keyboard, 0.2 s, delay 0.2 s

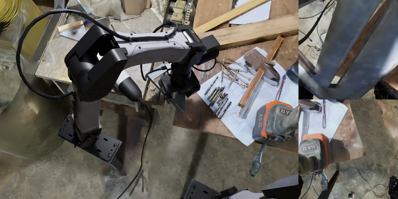R 480 499 139, 19 90 40, 89 2 -46, 94. L 92 733 304, 2 98 -21, 95 5 31, 66. Camera 801, 0 93 37, 100 0 0

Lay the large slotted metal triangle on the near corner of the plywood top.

L> d11 f7 s13 q1 x41
